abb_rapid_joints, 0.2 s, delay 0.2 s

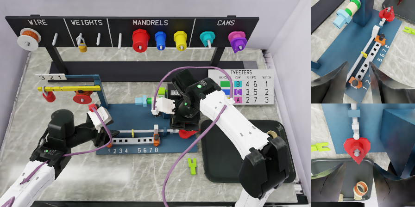R joints 28 107 92 -68 -9 -61, 324 -136 129, 3 21 -98, 100 0 4, 55. L joints -16 66 36 5 39 17, 291 119 171, 49 -80 -34, -86 -52 -1, 42. Camera -24 5 951, 46 -3 -89, -2 -100 3
T_ROB_R: MoveAbsJ [28.2,106.5,92.4,-68.4,-9.4,-61.0], vmax, fine, tool0;
T_ROB_R: g_MoveTo 54.8;
T_ROB_L: MoveAbsJ [-16.0,66.3,35.7,4.7,39.1,17.2], vmax, fine, tool0;
T_ROB_L: g_MoveTo 42.0;

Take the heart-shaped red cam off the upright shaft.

T_ROB_R: MoveAbsJ [28.1,107.2,92.2,-68.5,-11.5,-61.5], vmax, fine, tool0;
T_ROB_R: g_MoveTo 54.6;
T_ROB_L: g_MoveTo 42.4;
